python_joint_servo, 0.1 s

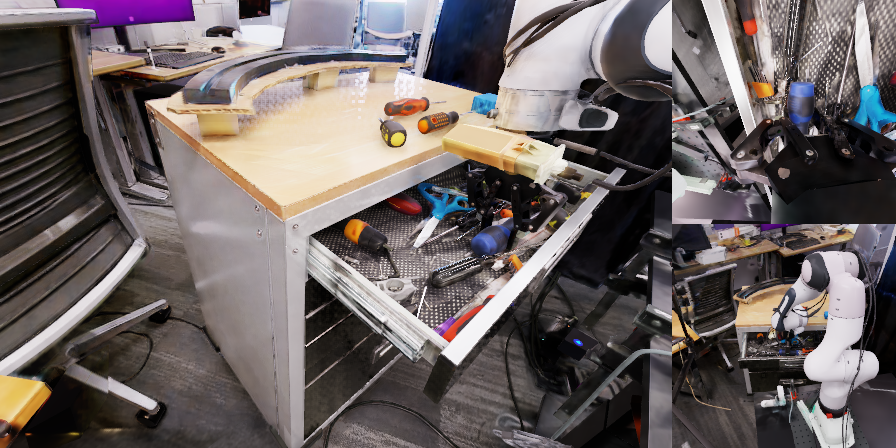R joints -6 18 19 -144 -4 153 119, 411 121 -99, -15 3 -99, 96 -22 -15, 40. Camera 341 602 201, 52 -62 -59, -74 -67 6
arm.servo_j([-0.100, 0.312, 0.333, -2.510, -0.064, 2.669, 2.070])
arm.gripper.move(0.040)

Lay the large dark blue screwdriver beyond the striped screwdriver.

arm.servo_j([-0.133, 0.211, 0.371, -2.517, 0.003, 2.571, 2.021])
arm.gripper.move(0.000)
